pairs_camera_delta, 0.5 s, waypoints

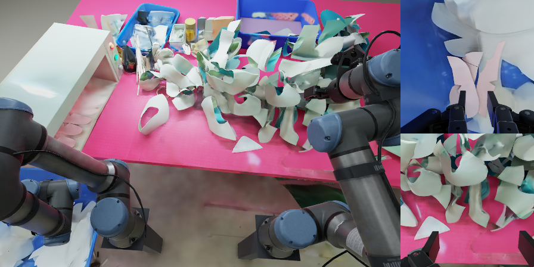R 400 -115 769, 3 5 100, 100 8 -3, 88. L -661 329 1037, -25 45 86, -21 84 -50, 27. Camera 1012, 1 -51 -86

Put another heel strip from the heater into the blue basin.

R: grip=+1 | L: position x=+109 y=-122 z=-78 rotation rx=+1.4 ry=-5.2 rz=+3.1 grip=-1
